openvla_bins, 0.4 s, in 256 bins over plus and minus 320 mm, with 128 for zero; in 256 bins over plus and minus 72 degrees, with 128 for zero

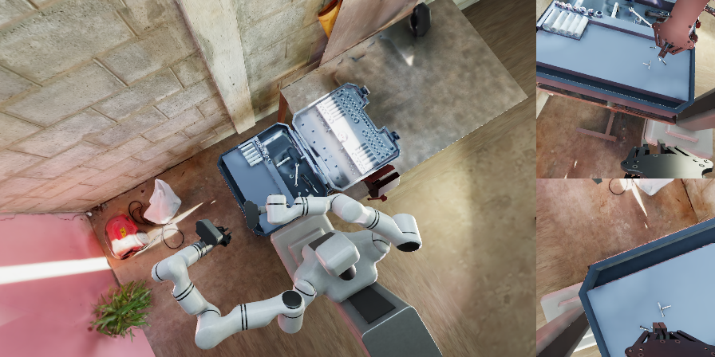R 12 132 985, -3 15 99, -17 -97 14, 3. L -172 227 937, 35 -10 93, 70 69 -19, 19. Camera 1086, 0 -12 -99

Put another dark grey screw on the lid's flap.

145 83 128 119 127 174 0 128 128 128 128 128 128 79
